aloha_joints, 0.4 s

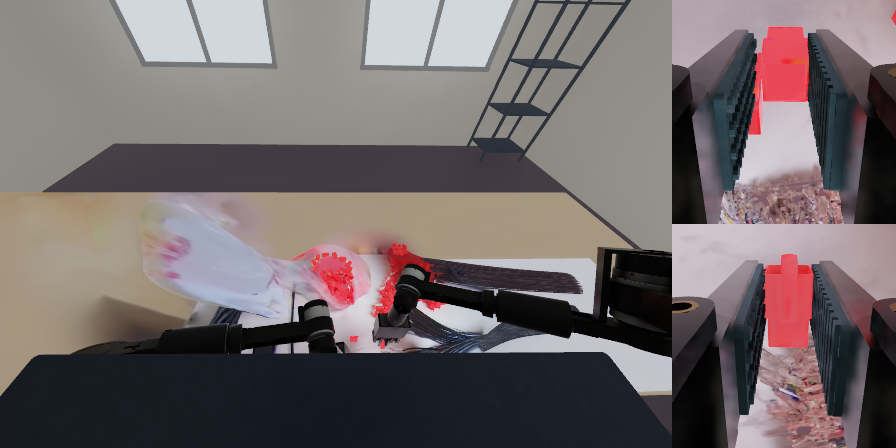R joints -42 63 -81 54 66 63, 349 -187 30, 0 0 -100, -3 -100 0, 16. L joints 50 93 -69 136 -62 11, 241 -70 52, 0 -25 -97, 100 4 -1, 18. Torso joints 404. Base. Camera 105 -2 893, 70 -2 -72, -1 -100 2
[0.874, 1.617, -1.211, 2.367, -1.082, 0.184, 0.21, -0.742, 1.094, -1.410, 0.934, 1.159, 1.102, 0.19, 0.404, 0.000, 0.000, 0.000]

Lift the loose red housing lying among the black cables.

[0.874, 1.617, -1.211, 2.367, -1.082, 0.184, 0.16, -0.700, 1.080, -1.430, 0.972, 1.183, 1.098, 0.15, 0.404, 0.000, 0.000, 0.000]
